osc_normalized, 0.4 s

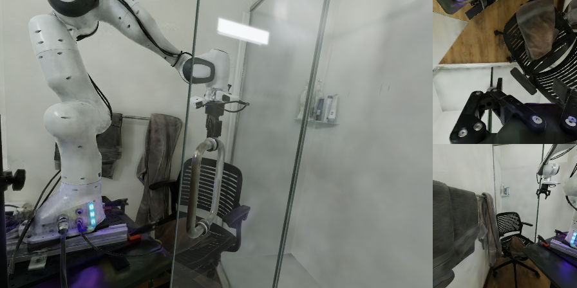R 419 -158 421, 10 9 -99, 51 85 13, 83. Camera -206 -752 545, 73 66 -15, 68 -73 11

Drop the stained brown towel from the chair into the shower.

[0.507, 0.587, -0.703, 0.000, 0.084, -0.145, -0.91]
